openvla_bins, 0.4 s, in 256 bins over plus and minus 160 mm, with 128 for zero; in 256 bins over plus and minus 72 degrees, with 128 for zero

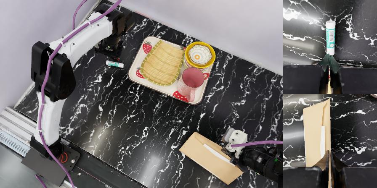R 282 190 613, -51 -16 84, 58 -79 20, 1. L -114 -153 785, -29 24 93, 22 -92 31, 0. Camera 766, 0 -31 -95

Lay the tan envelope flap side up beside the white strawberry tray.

111 137 79 140 136 125 0 128 128 128 128 128 128 0
